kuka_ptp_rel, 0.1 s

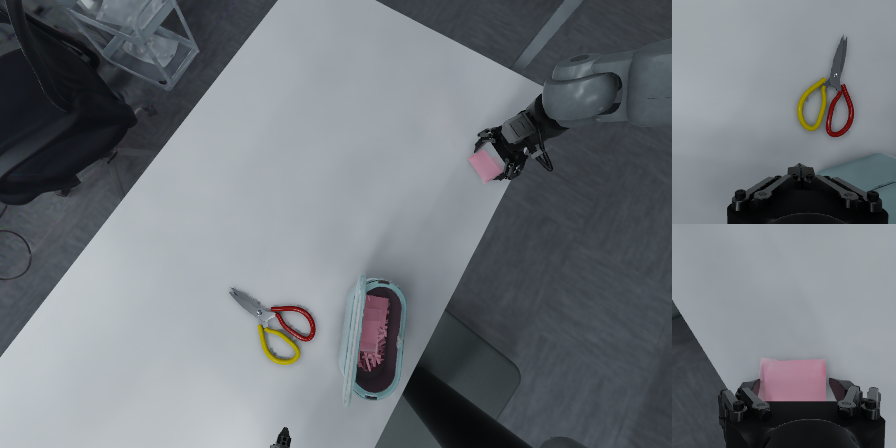R joints 65 17 -143 91 35 -19 -39, 340 -519 11, 0 0 -100, 93 -36 0, 80. L joints -18 -22 61 -124 -164 15 -68, 357 163 178, 15 -23 -96, 31 -91 27, 0. Camera 436 -37 762, 12 -18 -98, -77 -63 2

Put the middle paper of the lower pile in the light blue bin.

R: PTP_REL {A1 -0.54, A2 0.15, A3 0.35, A4 -0.16, A5 0.20, A6 0.07, A7 0.14}
R: GRIP(81.0)
